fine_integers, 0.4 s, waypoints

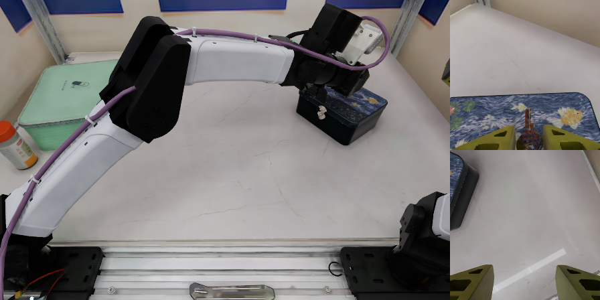R 224 -415 215, 29 -17 -94, -50 -86 0, 39. L 381 -302 135, 51 -73 -45, -82 -57 -1, 16. Camera -150 -21 477, 67 2 -74, 1 -100 -3
22419,-41485,21468,29079,-7870,5002,3865,38079,-30220,13464,20575,-10866,12753,1560

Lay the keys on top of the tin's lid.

22440,-41496,21440,29078,-7870,5002,3956,38878,-29239,12540,20565,-10798,12764,0
